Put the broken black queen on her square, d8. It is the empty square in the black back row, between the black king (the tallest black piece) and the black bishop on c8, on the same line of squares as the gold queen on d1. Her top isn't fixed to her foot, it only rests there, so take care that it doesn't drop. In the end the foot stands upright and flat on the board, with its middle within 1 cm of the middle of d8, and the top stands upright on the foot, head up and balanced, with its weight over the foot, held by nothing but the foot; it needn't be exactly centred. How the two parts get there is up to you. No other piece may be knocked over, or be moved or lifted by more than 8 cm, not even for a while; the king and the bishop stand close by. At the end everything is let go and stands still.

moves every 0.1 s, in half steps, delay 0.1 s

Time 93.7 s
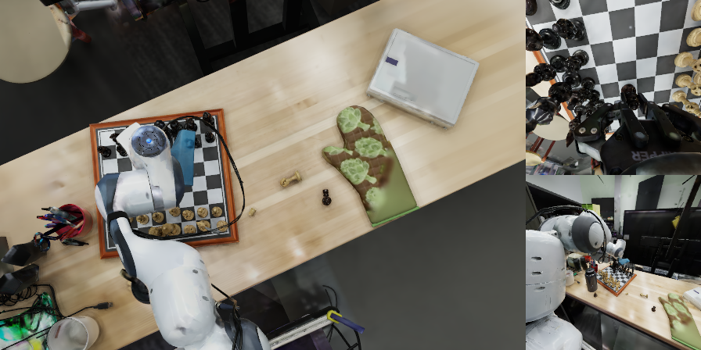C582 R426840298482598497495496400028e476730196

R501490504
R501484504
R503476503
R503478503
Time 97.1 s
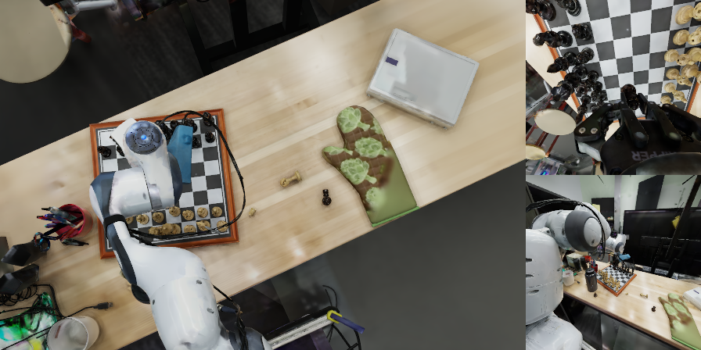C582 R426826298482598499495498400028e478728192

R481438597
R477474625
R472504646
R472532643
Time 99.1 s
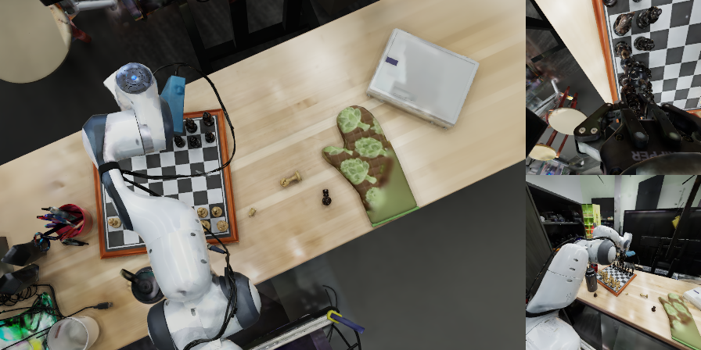C582 R421829328483599498495497400028e471751216

R499494493
R499496493
R500498494
R502498496
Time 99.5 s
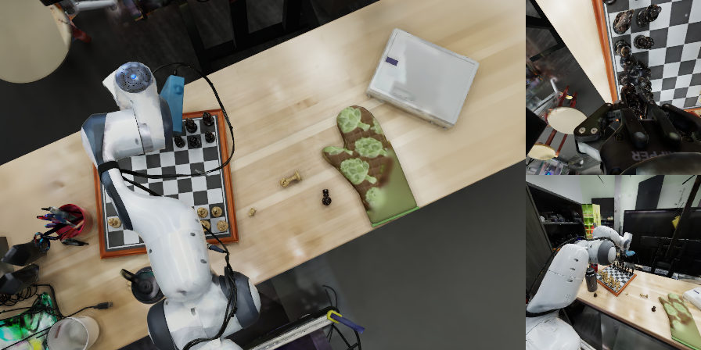C582 R420828327483598498495497400028e471751216

R502498496
R504498496
R504498496
R502504496
R502508496
R500514494
R500518494
R500518494
R500514497
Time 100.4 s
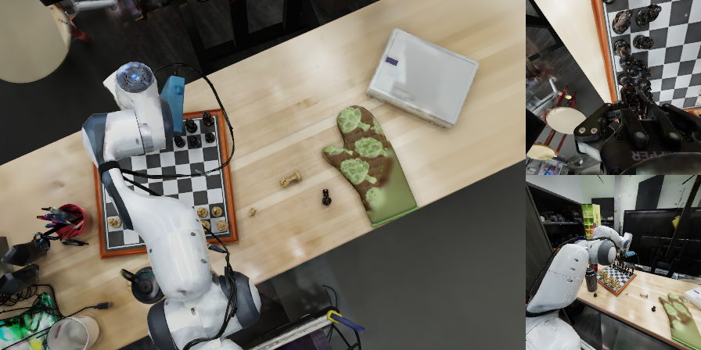C582 R421829327483598497495496400028e471751216

R499510499
R497508500
R497508500
R497508500
R499508501
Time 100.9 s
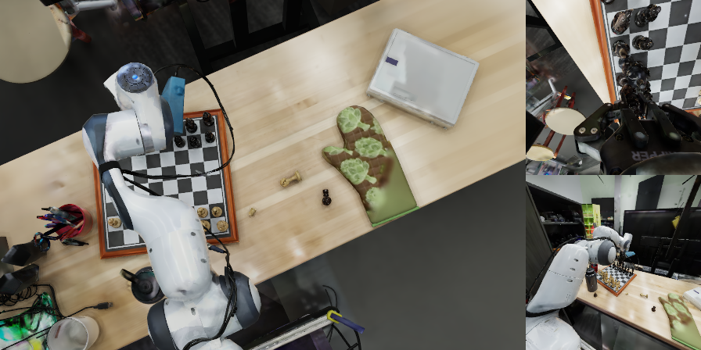C582 R421829327483598497495496400028e471751216

R497506500
hold
hold
hold
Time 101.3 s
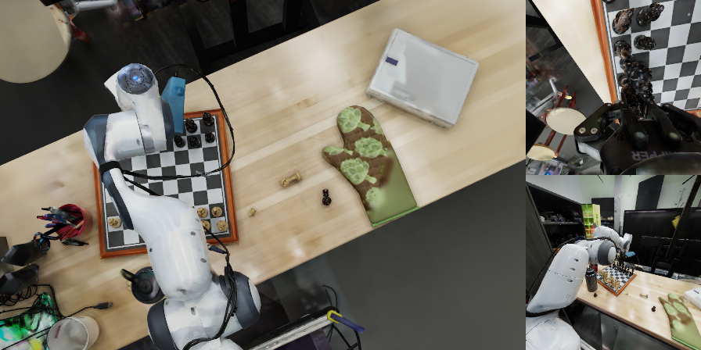C582 R421830327482598497495496400028e471751216

hold
R502500496
R502500496
R502500496
R502500496
R502500496
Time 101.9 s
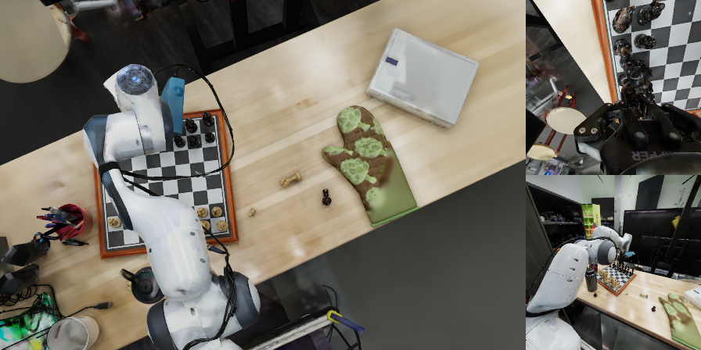C582 R420830327482598498495497400028e471751216

hold
hold
hold
hold
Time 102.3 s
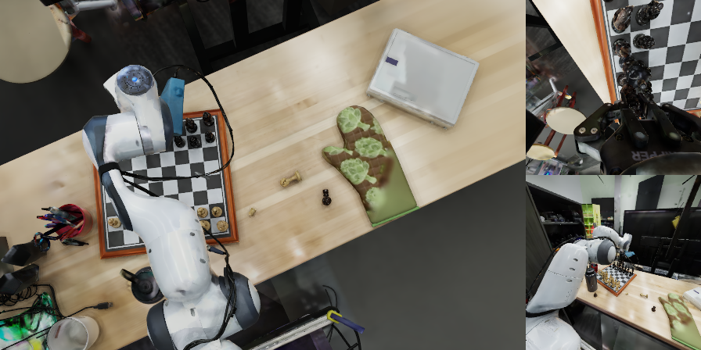C582 R420830327482598497495497400028e471751216

hold
R503500500500502500530
R503500500500502500530
R501500501500502500530
R503498503501502499523
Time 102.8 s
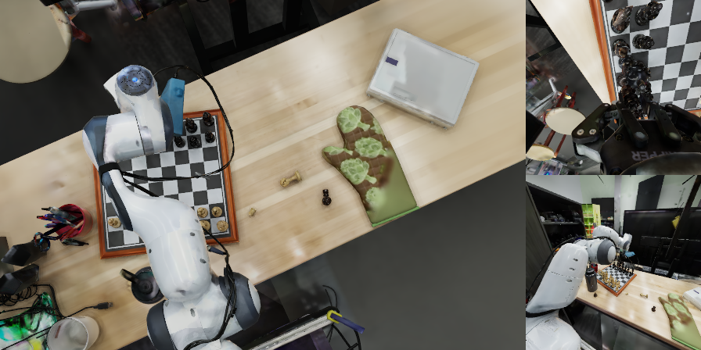C582 R420831326483598497495496400042e471751216

R500494506503502500510
R500492506
R500494503
R501496501
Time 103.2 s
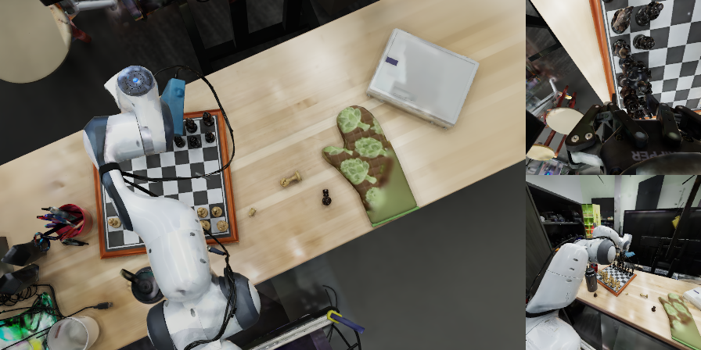C582 R420831327482598498495497400058e471751215

hold
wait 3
R497490500
R497480500
R500454500
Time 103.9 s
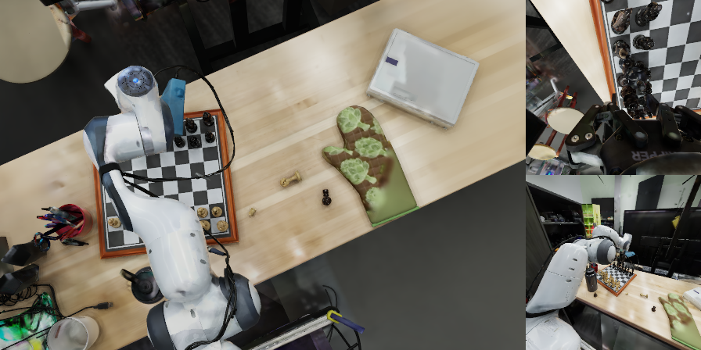C582 R420830327482598498494497400058e471750215

R500434500
R503416494
R503408492
R507424475
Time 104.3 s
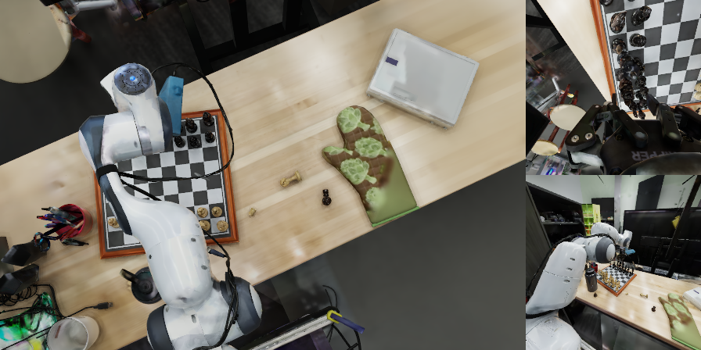C582 R420819325481598499494498400058e472747213

R510444458
R514468430497498497507
R518486404496498496507
R521496393499498496510
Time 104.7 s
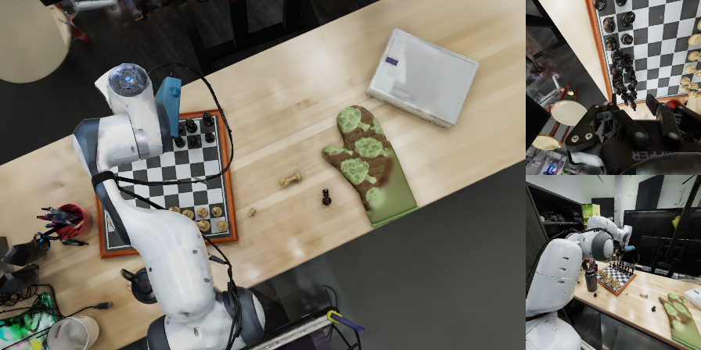C582 R420812320481598498494497400061e474741208

R524496390
R523498405502498496505
R523496422
R517498451
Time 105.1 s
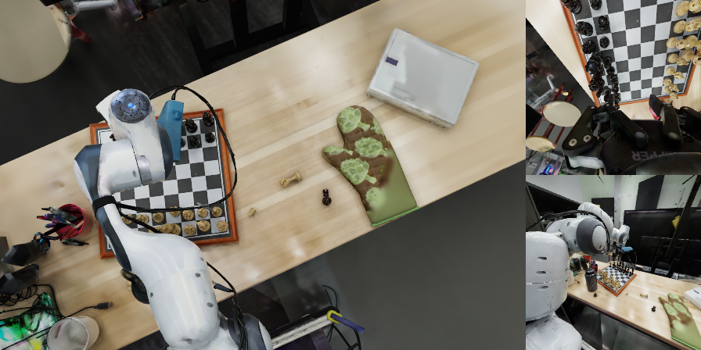C582 R422811305480598497494496400070e477731197

R512500478503498494500
R507500496503498494500
R503500506503498494500
R503500509503498494500
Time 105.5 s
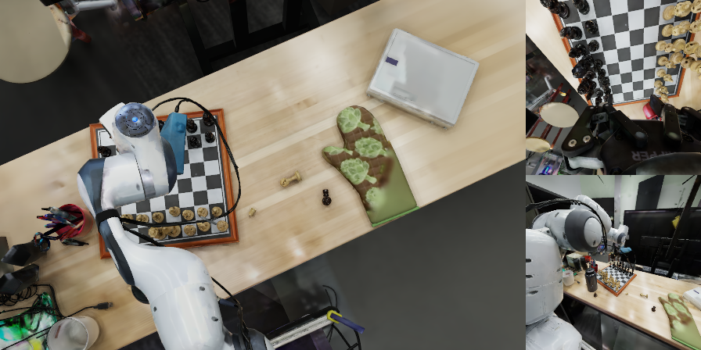C582 R423811301480598496494495400070e479727192

R501498510503498494500
R501498510503498494500
R500496508
R497496508
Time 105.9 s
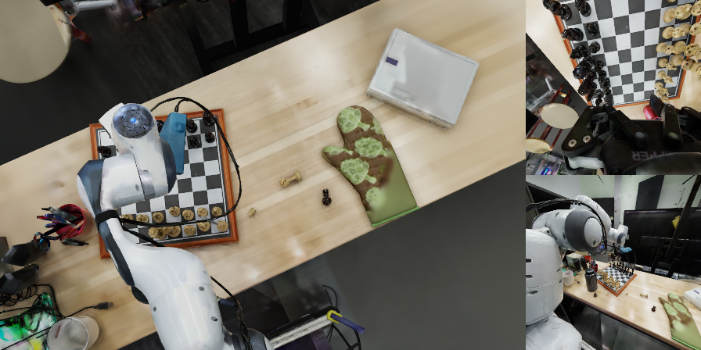C582 R424812301482598497495496400070e479727192

R498496507
R498496507
R500498506
R500500506
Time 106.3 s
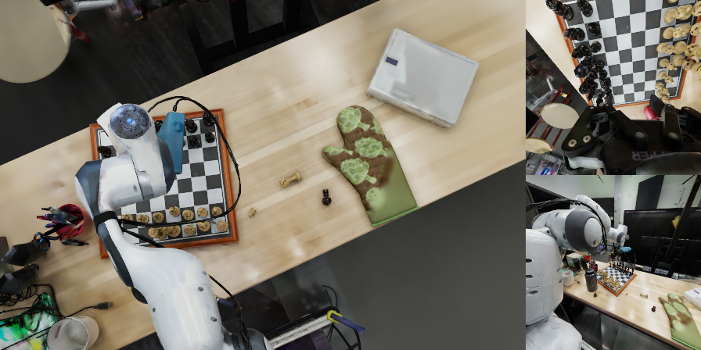C582 R424811301482598498495497400070e479727192

R501502504
R501504504
R501504501
R501506501
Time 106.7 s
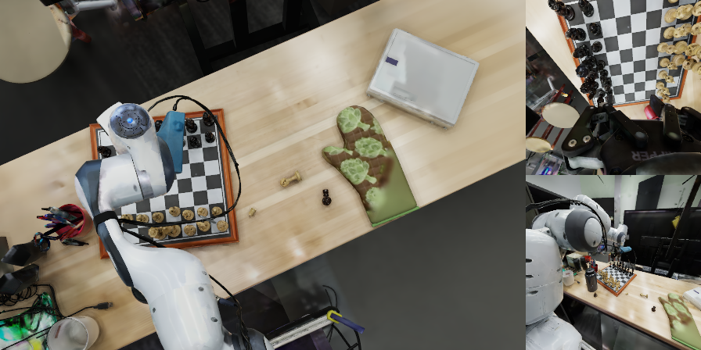C582 R424811302482598498495497400070e479728192

R499504501
hold
hold
hold
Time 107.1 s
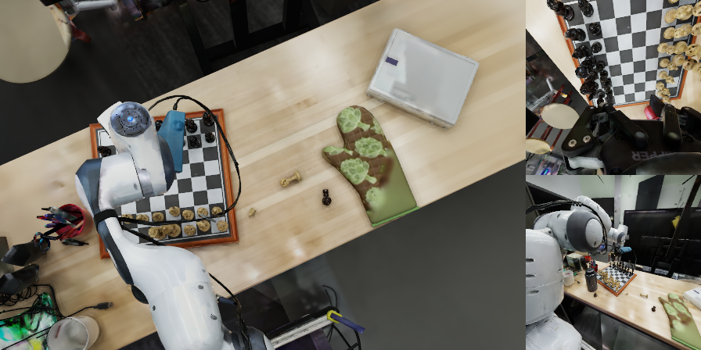C582 R424811302483598498495497400070e479728193

hold
hold
hold
hold
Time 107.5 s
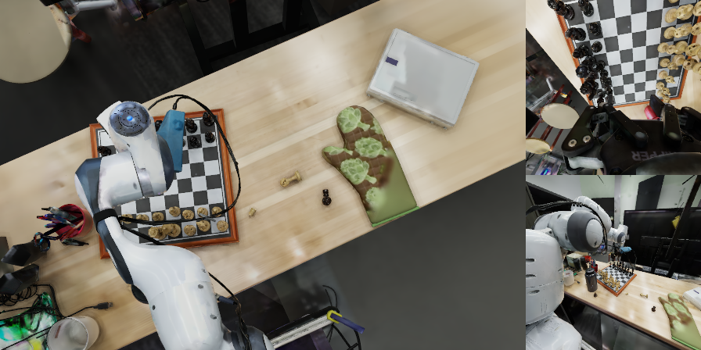C582 R423811302483598498495497400070e479728193

hold
hold
hold
hold
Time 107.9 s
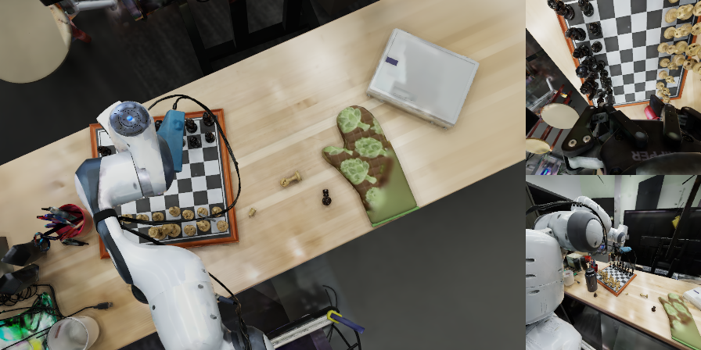C582 R423811302483598498495497400070e479728193

hold
hold
hold
hold
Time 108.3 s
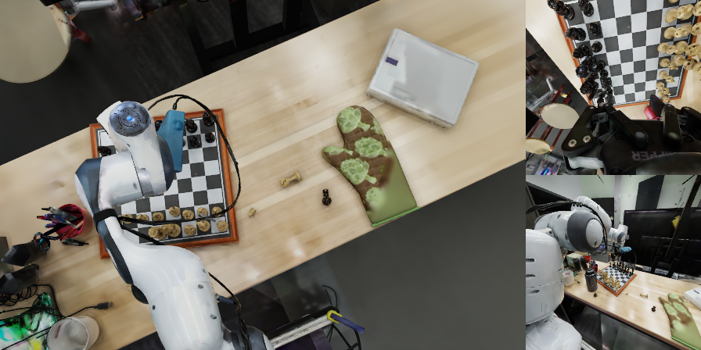C582 R423811302483598498495497400070e479728193

done
